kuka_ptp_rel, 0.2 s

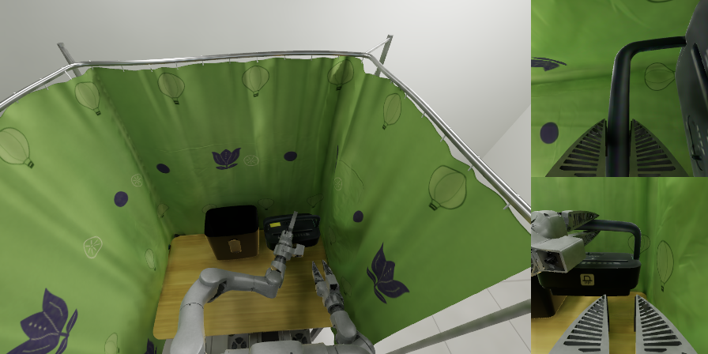R joints -132 -34 12 -153 33 -18 -24, 413 -258 304, 93 3 -36, 4 -100 2, 40. L joints 8 13 109 -96 -5 65 48, 647 -168 390, 91 -40 13, 14 0 -99, 35. Camera -51 27 1428, 69 -4 -72, -6 -100 -1

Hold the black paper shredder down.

R: PTP_REL {A1 0.12, A2 -0.04, A3 -0.10, A4 -0.02, A5 -0.02, A6 -0.09, A7 -0.09}
R: GRIP(40.4)
L: PTP_REL {A1 4.33, A2 -0.93, A3 -0.90, A4 5.35, A5 4.61, A6 -3.09, A7 -0.49}
L: GRIP(24.1)
